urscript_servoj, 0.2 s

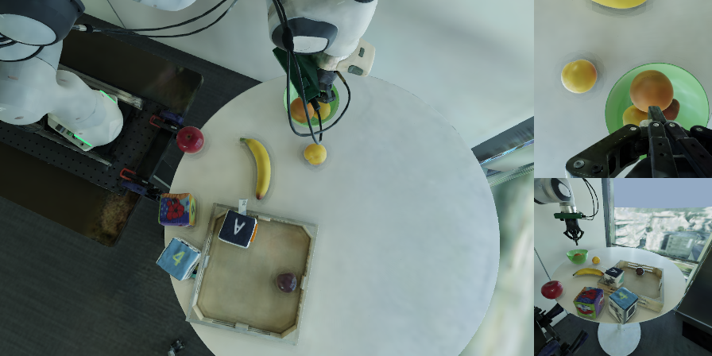R joints 18 20 8 -104 -8 118 -20, 557 245 157, -6 -12 -99, -77 64 -3, 0. Camera 610 -154 977, -8 19 -98, 92 40 0
servoj([0.3163, 0.3514, 0.1412, -1.8181, -0.1374, 2.0564, -0.3539])
rq_move(254)

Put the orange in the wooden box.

servoj([0.3206, 0.3819, 0.1474, -1.7998, -0.1399, 2.0677, -0.3679])
rq_move(139)
